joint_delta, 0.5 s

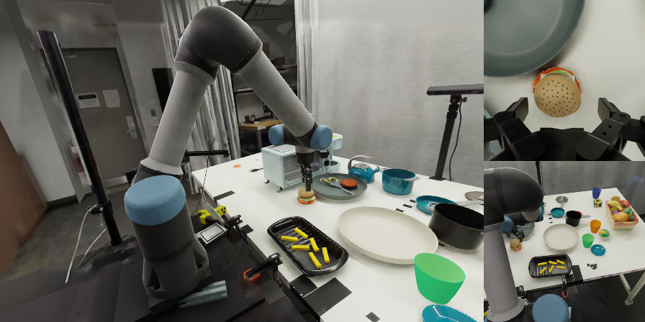R joints -179 -59 107 -139 -90 37, 576 147 84, 0 0 -100, -59 -81 0, 85. Camera 9 -432 478, 41 86 -30, 87 -47 -14

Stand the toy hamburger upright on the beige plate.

R504511494498501504501
